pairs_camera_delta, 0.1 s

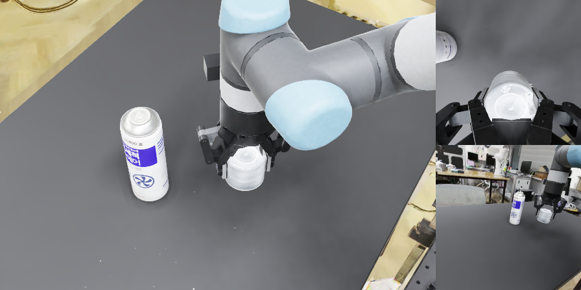R 40 29 855, 0 63 78, 98 -15 12, 55. Camera 800, 0 -62 -78

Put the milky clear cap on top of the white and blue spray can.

position x=-35 y=-70 z=-78 rotation rx=+0.4 ry=-0.2 rz=+0.1 grip=-40
